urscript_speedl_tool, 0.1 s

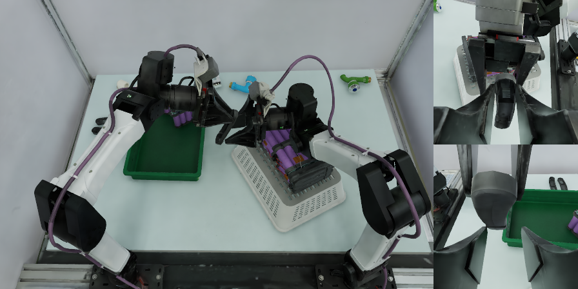R -7 708 492, -100 2 -6, -6 4 100, 43. L -7 629 491, 96 26 8, 12 -16 -98, 25. Camera 963, -5 84 54, 100 6 0

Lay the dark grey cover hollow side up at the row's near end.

speedl(in_tool([-0.058, -0.052, -0.220, -1.10, -0.70, 0.69]), a=5) # right
rq_move(131) # right
speedl(in_tool([-0.169, -0.074, -0.174, 0.01, -0.64, 0.13]), a=5) # left
rq_move(255) # left
